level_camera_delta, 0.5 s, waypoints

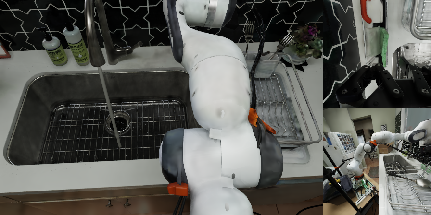R 142 606 680, 0 97 23, -1 23 -97, 40. Camera 1009, 0 85 53, 100 0 0

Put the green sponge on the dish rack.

R495575524501504499499
